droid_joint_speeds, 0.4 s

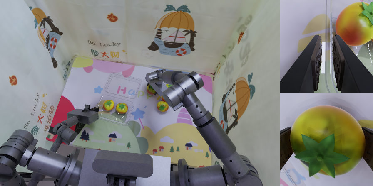R joints 33 107 -64 -73 17 -21 -111, 510 -88 39, 17 14 -98, -67 -71 -22, 69. L joints 116 114 -61 -132 7 61 -21, 326 248 55, 60 -35 -72, -16 -93 32, 11. Camera -35 -39 1180, 40 2 -91, 9 -100 1

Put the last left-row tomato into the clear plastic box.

[0.05, -0.03, 0.01, -0.04, 0.00, -0.03, 0.00, 0.23, 0.00, 0.00, 0.00, 0.00, 0.00, 0.00, 0.00, 0.98]
